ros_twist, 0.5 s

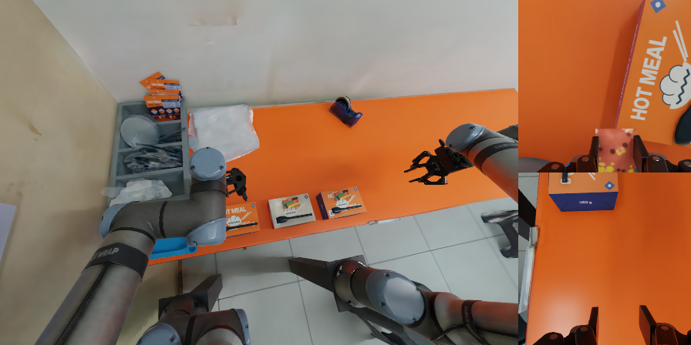R 340 -626 144, 0 34 -94, 100 0 0, 41. L 358 162 122, -2 9 -100, -98 -20 0, 34. Camera 190 88 777, 37 -15 -92, -18 -98 9

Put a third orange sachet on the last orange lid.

right_twist: {linear: {x: 0.000, y: 0.000, z: 0.000}, angular: {x: 0.00, y: 0.00, z: 0.00}}
right_gripper: {position: 0.040}
left_twist: {linear: {x: -0.032, y: -0.061, z: -0.001}, angular: {x: 0.00, y: 0.00, z: -0.14}}
left_gripper: {position: 0.020}
